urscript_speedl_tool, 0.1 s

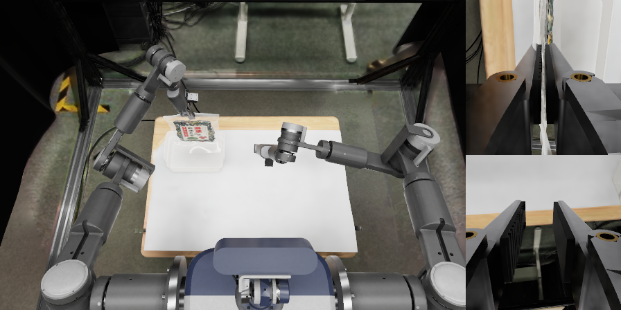R 97 1181 577, -10 86 50, -99 -12 0, 21. L -161 1098 665, 16 99 4, 0 4 -100, 2. Camera 1350, -1 91 42, 100 1 0

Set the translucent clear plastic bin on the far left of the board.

speedl(in_tool([0.000, 0.000, 0.000, 0.00, 0.00, 0.00]), a=5) # right
rq_move(180) # right
speedl(in_tool([-0.004, -0.012, 0.005, 0.00, 0.00, 0.00]), a=5) # left
rq_move(255) # left
